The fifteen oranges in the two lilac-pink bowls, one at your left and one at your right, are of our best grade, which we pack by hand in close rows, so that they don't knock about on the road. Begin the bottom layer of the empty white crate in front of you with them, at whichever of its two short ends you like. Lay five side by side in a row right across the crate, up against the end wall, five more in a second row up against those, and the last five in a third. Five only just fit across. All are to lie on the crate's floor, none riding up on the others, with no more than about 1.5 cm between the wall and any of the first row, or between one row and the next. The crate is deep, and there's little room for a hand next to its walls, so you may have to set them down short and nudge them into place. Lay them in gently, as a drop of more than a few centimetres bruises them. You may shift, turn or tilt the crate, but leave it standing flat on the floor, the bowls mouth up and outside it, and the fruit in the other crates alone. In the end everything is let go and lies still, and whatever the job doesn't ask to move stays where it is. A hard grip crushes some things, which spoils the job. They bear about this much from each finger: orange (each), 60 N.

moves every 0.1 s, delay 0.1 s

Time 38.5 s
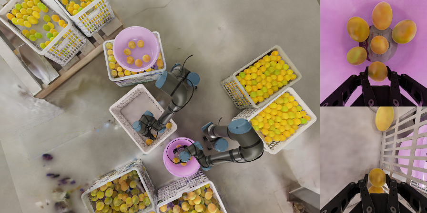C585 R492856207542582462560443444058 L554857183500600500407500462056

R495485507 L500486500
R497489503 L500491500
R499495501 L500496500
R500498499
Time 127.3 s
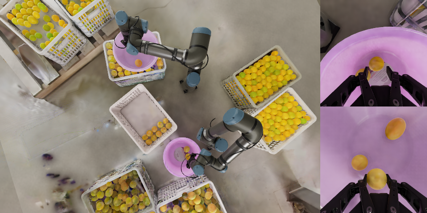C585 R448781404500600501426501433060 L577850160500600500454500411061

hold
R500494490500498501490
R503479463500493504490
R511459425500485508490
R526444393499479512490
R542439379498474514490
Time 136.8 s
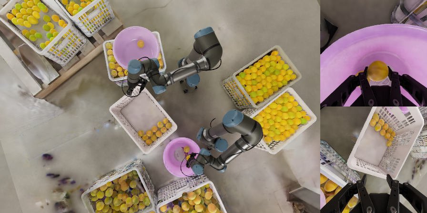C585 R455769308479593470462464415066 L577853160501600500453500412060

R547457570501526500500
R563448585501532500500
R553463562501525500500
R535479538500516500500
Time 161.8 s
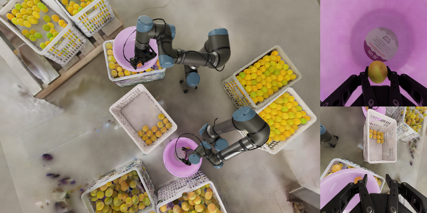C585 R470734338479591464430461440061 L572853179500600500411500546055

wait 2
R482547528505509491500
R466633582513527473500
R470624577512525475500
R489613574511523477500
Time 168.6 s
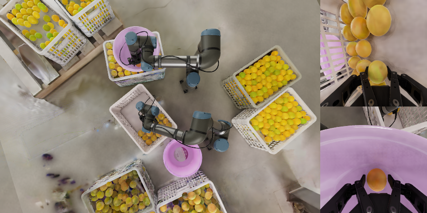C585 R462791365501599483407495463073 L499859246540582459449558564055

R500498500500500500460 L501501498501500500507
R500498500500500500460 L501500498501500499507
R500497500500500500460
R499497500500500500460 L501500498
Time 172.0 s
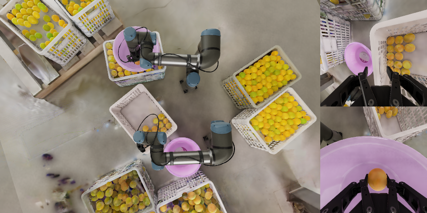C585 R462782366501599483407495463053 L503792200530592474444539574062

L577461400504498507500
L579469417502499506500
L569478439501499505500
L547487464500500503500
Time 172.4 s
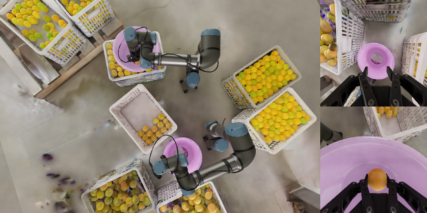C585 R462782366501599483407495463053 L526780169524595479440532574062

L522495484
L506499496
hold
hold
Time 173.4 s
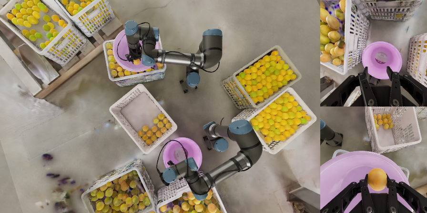C585 R462759357492596473416479450053 L538777160522595479440530574062

R522405463490480518490
R512454482495490509490
R504488494499497502490
hold
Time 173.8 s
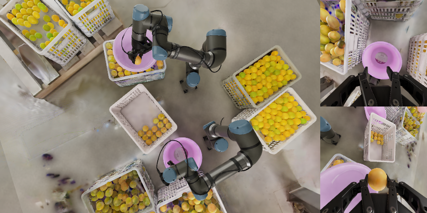C585 R468729346482589459434458437053 L538777160522595479440530574062

hold
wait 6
R492508492500497500490
R473531470500488500490
R451566436499475499490
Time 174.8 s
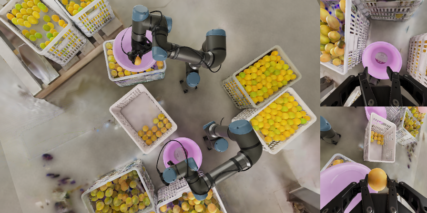C585 R466731344483590459436458435053 L538777160522595479440530574062

R441603398498462498490
R462577424499472498490
R474595405499467498490
R490619384498461498490
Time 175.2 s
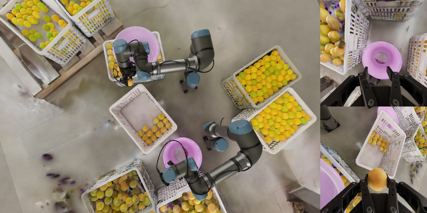C585 R450759316500589455463458417053 L538777160522595479440530574062

R494608394497465498490
R519611396496465498490
R543620395496461498490
R542610406497465497490
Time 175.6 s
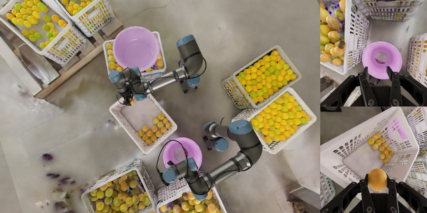C585 R451799278522587456502455411053 L538777160522595479440530574062

R554597426497469497490
R563590438496471497490
R559580446497474498490
R547556467497482498490
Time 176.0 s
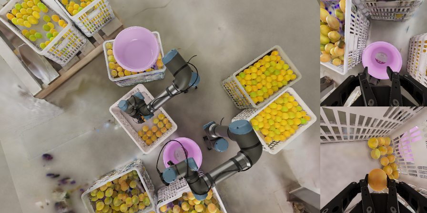C585 R472837248542584467537450421053 L538777160522595479440530574062

R530534482498489499490
R527529485499491498490
R507507497
hold
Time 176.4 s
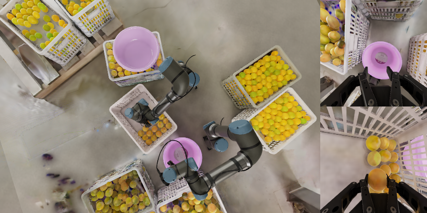C585 R483849241548583471547448428053 L538777160522595479440530574062

hold
hold
hold
hold
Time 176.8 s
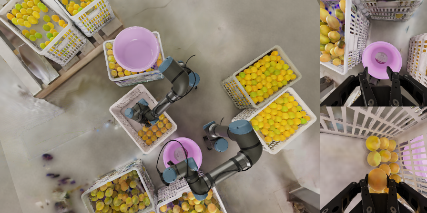C585 R483849241548583471546448428053 L538777160522595479440530574062

hold
R501505498
R503510495499500501490
R504513493
R505514493
R505514494
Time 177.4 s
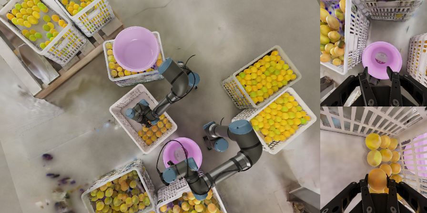C585 R483852239547583470547448428053 L538777160522595479440530574062

R504511496
R504509496
R504509496
R504507497
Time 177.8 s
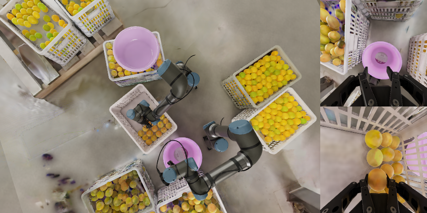C585 R485856238547583470547448428053 L538777160522595479440530574062

R503505498
R502503498
R502504498
R501503499
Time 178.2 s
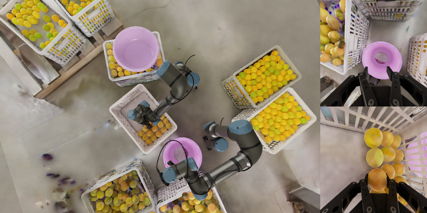C585 R485858237547583470546448428053 L538777160522595479440530574062

R501502500500499500514
R501502500500499500507
R501501500501499500507
hold
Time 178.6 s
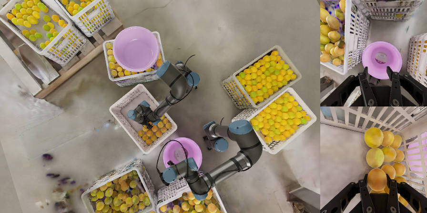C585 R486858237548583471547448429060 L538777160522595479440530574062

hold
hold
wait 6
R498495502
R495491504
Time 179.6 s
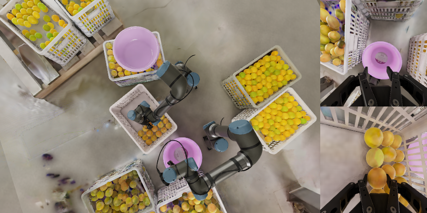C585 R486858237548583472547448428060 L538777160522595479440530574062

R493486505
R492486505
R493485505
R493485505
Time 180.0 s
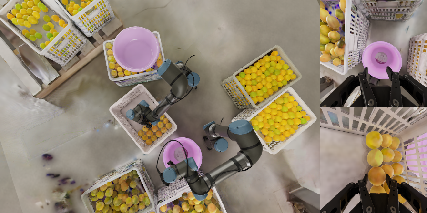C585 R484854239548583472547449428060 L538777160522595479440530574062

R495490503
R497495501
hold
hold
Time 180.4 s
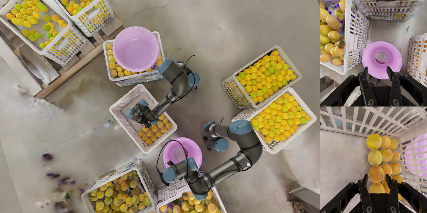C585 R483852240548583472547449428060 L538777160522595479440530574062

R496492497
R488472491501500503500
R480443484503499506500
R475414481506499509500
R477392483507498511500
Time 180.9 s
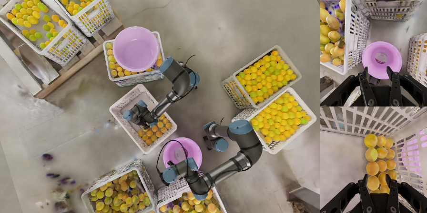C585 R478839237544586474550453427060 L538777160522595479440530574062

R483377490507498512500
R492374499506498512500
R501383508505499511500
R506405513504500509500
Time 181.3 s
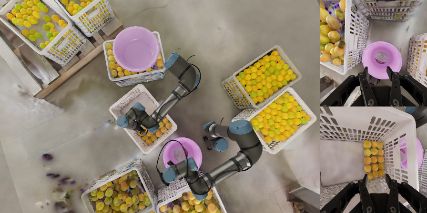C585 R472797234532593482557466425060 L538777160522595479440530574062

R507438511503500506500
R504472505
R502493501
hold
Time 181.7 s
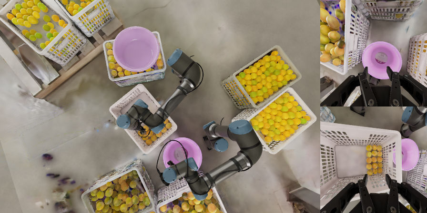C585 R474776238525596486559473424060 L538777160522595479440530574062

hold
hold
hold
hold
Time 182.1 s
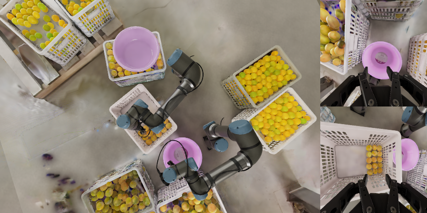C585 R474776238525596486559473424060 L538777160522595479440530574062

hold
hold
hold
hold
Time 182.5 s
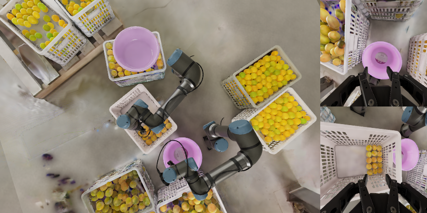C585 R474776237525596486559473424060 L538777160522595479440530574062

hold
hold
hold
hold
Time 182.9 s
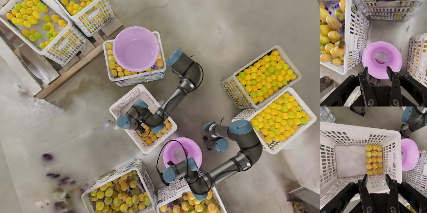C585 R474776237525596486559473424060 L538777160522595479440530574062

done
